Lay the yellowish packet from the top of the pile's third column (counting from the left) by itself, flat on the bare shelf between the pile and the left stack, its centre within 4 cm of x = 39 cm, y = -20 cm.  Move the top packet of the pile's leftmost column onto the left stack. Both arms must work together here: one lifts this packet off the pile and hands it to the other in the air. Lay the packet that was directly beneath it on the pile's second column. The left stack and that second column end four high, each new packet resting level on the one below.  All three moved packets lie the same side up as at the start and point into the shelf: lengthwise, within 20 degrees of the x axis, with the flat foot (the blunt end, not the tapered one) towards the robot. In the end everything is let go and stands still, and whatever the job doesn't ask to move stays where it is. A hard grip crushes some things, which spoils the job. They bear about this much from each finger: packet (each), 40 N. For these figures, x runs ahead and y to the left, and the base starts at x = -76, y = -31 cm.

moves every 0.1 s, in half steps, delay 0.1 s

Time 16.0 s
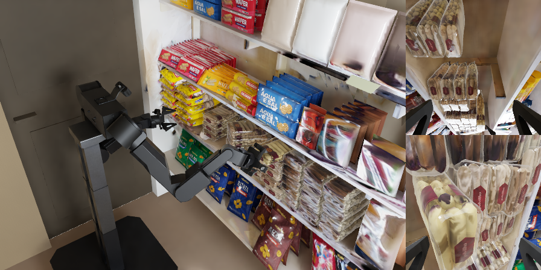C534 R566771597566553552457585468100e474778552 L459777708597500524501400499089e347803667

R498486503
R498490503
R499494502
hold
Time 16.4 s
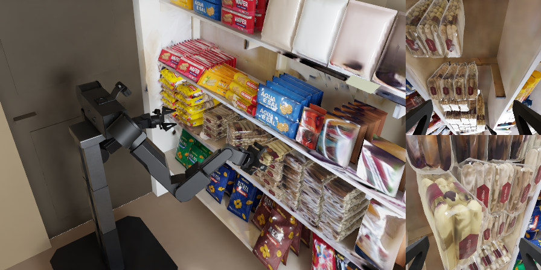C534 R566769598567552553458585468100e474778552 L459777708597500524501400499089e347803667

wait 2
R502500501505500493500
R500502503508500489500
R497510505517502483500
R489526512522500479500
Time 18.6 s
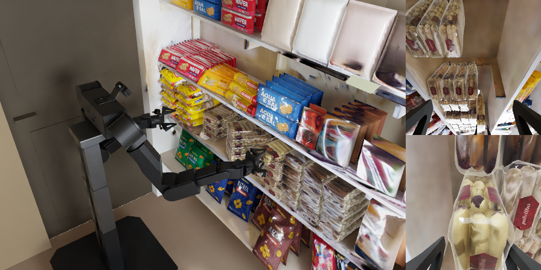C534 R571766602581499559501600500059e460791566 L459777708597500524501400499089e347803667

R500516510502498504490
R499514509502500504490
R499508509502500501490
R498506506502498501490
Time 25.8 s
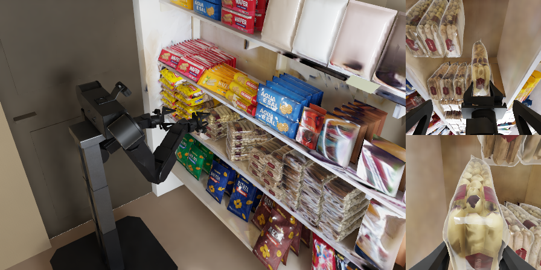C534 R507773697586501551498600502049e445794602 L459777708597500524501400499089e347803667

R501518508495498497500
R499518509
R498522510
R496522509e521492498
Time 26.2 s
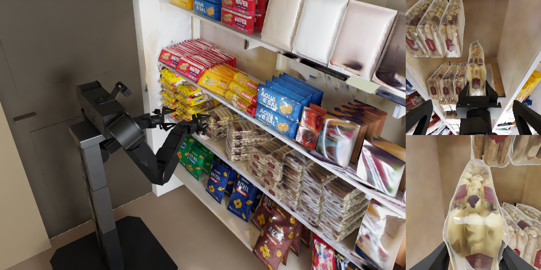C534 R508775698586499552500600501049e449793600 L459777708597500524501400499089e347803667

R494518508e522492496
R500510507
R502504504
R502502504
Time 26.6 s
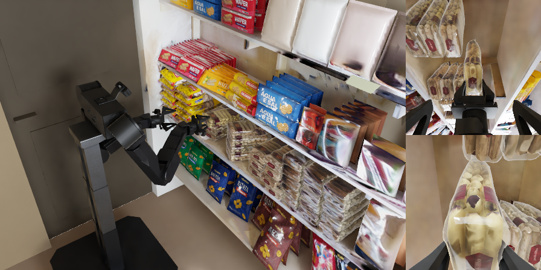C534 R507777699585501552499600500049e451792599 L459777708597500524501400499089e347803667

R502502504
R502502504
R500502503
R498502503
hold
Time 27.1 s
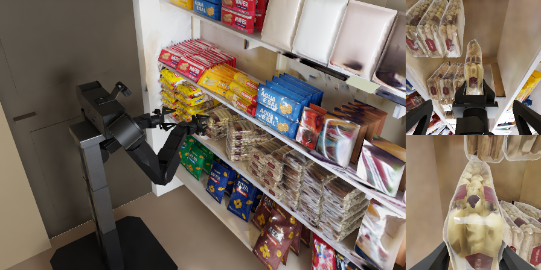C534 R507777699585501552499600500049e451792599 L459777708597500524501400499089e347803667

hold
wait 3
R503502495
R506502492500496500500
R509504487500492500500
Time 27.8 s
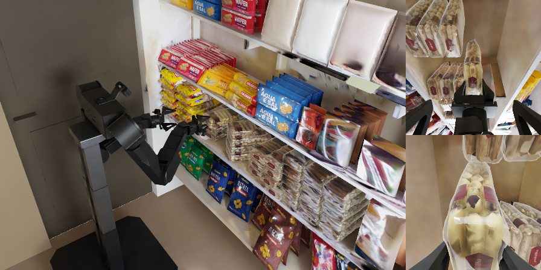C534 R507777699585501553499600500049e452792598 L459777708597500524501400499089e347803667

R516508477500490500500
R518512471500492500500e528498456
R513514475503494500500e522498462
R502528487
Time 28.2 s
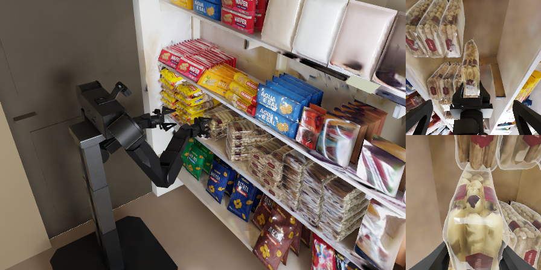C534 R511780696582501557500600499049e455792594 L459777708597500524501400499089e347803667

R495542497
R493564500
R495576497494500505500
R494580498494500505500
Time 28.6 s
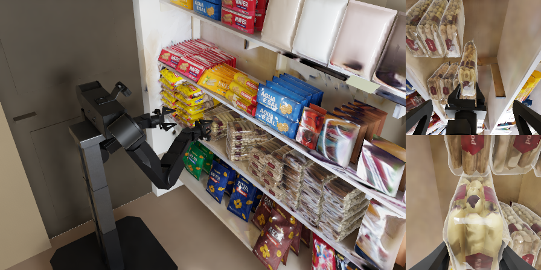C534 R512786695582498558501600502049e455792592 L459777708597500524501400499089e347803667

R494578498
R494582498
R491584499
R490586500497500505500
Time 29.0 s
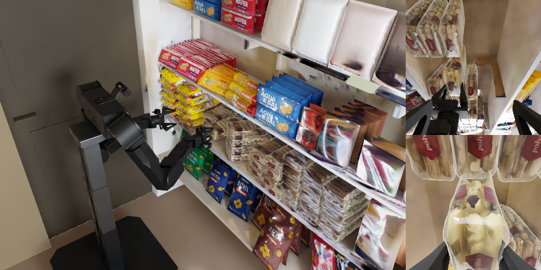C534 R513795694582497558502600502049e454793591 L459777708597500524501400499089e347803667

R486590502495500507500
R486586502495500507500
R487576501497498505500
R486562502
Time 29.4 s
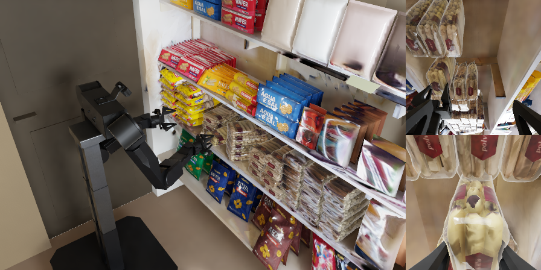C534 R513809694582498558501600502049e453793593 L459777708597500524501400499089e347803667

R489552502
R489542505
R491532506
R493522507
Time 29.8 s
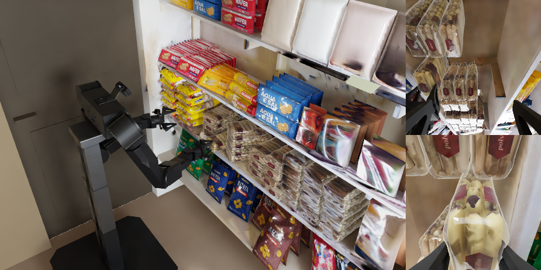C534 R512817693582500558500600500049e452793595 L459777708597500524501400499089e347803667

R494514508e510492510
R494512508e512492511
R497512508
R502512501
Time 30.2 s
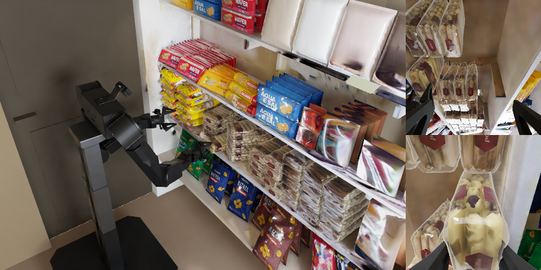C534 R511820694581500558501600500049e453792597 L459777708597500524501400499089e347803667

R500510500
R498508503
R497504505
R495502507
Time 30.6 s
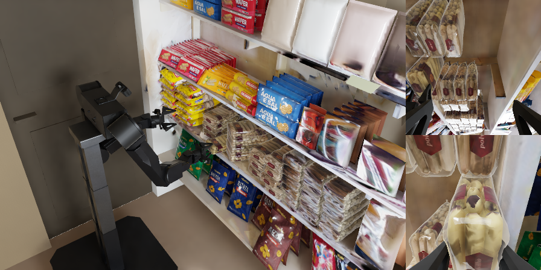C534 R512821693582499558501600499049e453792597 L459777708597500524501400499089e347803667

R494502505
R493502507
R493502507
R493502507
R494502505
R496502502
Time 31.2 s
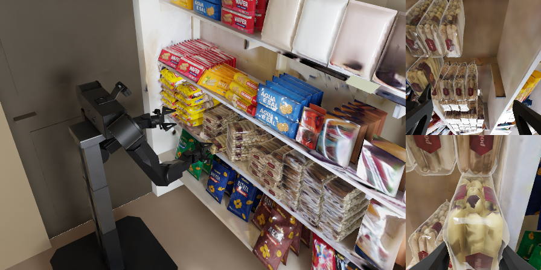C534 R511821694581500558500600500049e453792598 L459777708597500524501400499089e347803667

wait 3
R499502502
R498502503
R495502507
R497502505498500499507
R496502502
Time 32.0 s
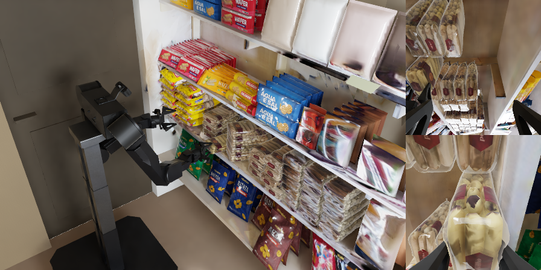C534 R510821695581500558500600500049e453792598 L459777708597500524501400499089e347803667

R500502500498500499535
R500502500500500500535e510496500
R501502498500502500524
R503502495497500498505
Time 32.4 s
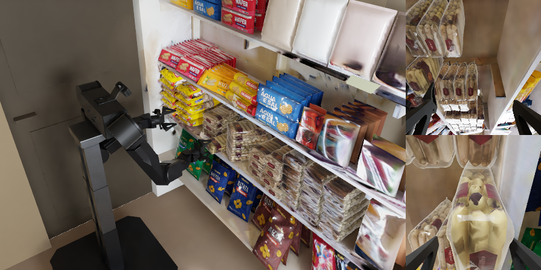C534 R509820697581500559500600501083e453791599 L459777708597500524501400499089e347803667

R508506489
R505504493
R501502496
R492506490499502502505
R483506486500502500505
R463500479500500500505
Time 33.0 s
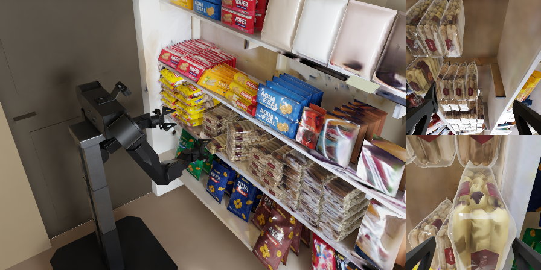C534 R509820696582500557500600501088e453792598 L459777708597500524501400499089e347803667

R449500475
R457472482
R472450495
R491428509508496496500
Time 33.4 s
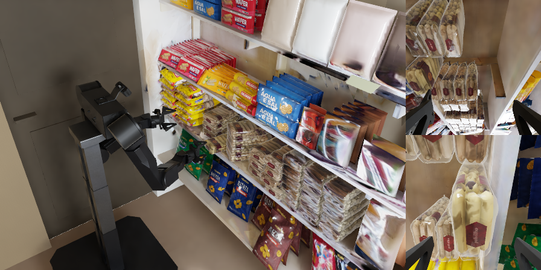C534 R502820692582503557498600497090e450795593 L459777708597500524501400499089e347803667

R504430515507496497500
R521458515
R534468514505498496500
R532484510
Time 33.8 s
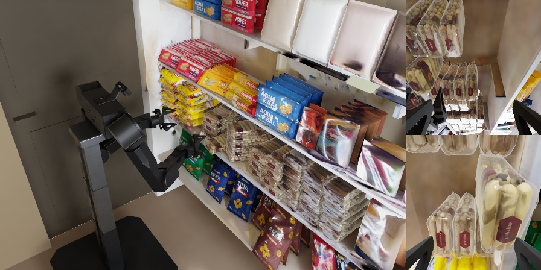C534 R502812695581501559500600499090e451794592 L459777708597500524501400499089e347803667

R527502504
R522508503
R523504506
R523500506
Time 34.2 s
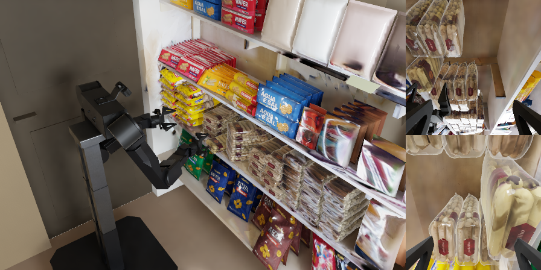C534 R507811697580500560501600499090e454792594 L459777708597500524501400499089e347803667

R517502504
R514502508e518488513
R515500510e520486514
R510498510
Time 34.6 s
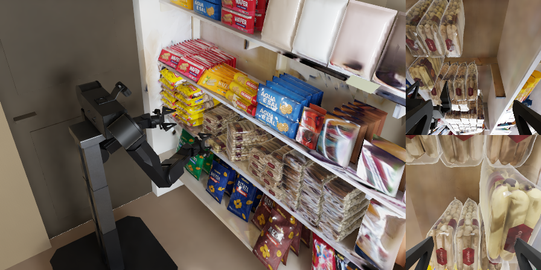C534 R510811698581500559500600500090e456791595 L459777708597500524501400499089e347803667

R505498503
hold
hold
hold
hold
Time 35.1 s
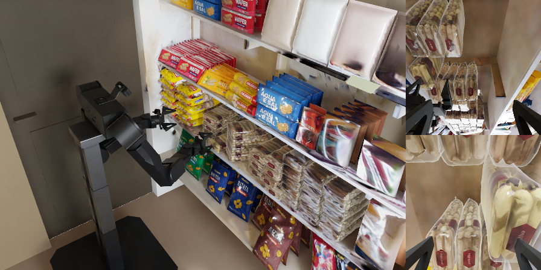C534 R511811698581500559500600500090e457790596 L459777708597500524501400499089e347803667

hold
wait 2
R491492489500500500509
R483484476500500500509
R468458451500500503507
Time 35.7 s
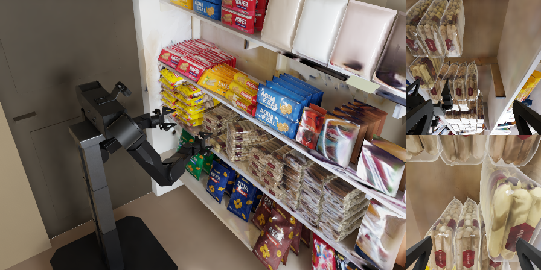C534 R510809698581500559500600499097e457791593 L459777708597500524501400499089e347803667

R460452428498502506500
R473432423498502513500
R494420432495504521500
R513400436495508521500
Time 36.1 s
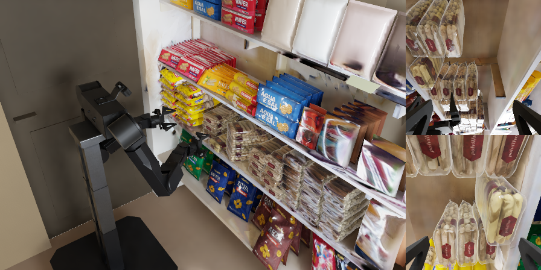C534 R506805684581518555486598488099e456793581 L459777708597500524501400499089e347803667

R521396434494510523500e488508475
R523400436491508523500e478512497
R524402434496512527500
R514412451497510525500
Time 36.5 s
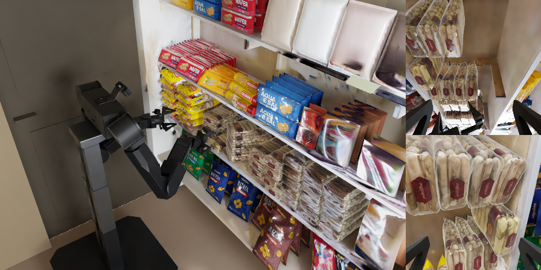C534 R511793669579542545465591477099e456793579 L459777708597500524501400499089e347803667

R527412461496508519500e489500565
R543426481501508508500e491498565
R535454502509506504500
R528486505
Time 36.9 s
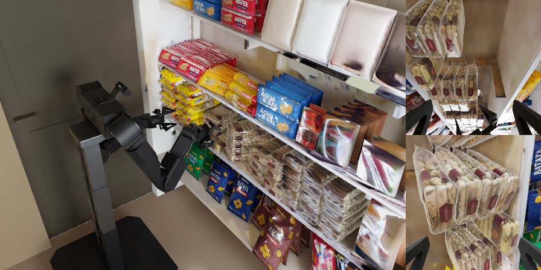C534 R516782665576551541456586476099e455793586 L459777708597500524501400499089e347803667

R528498498e493498527
R525500496498504503500e485502531
R511500505503504507500
R509498516
